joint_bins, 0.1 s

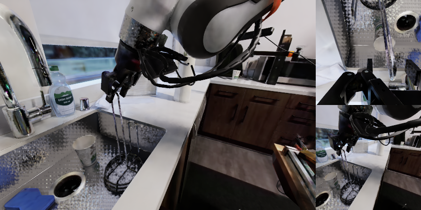R joints -17 23 39 -106 -43 146 46, 706 211 164, 48 0 -88, -3 100 -2, 55. Camera 421 481 299, 42 -82 -39, -88 -47 4

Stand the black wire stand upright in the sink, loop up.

124 121 132 125 135 126 124 159
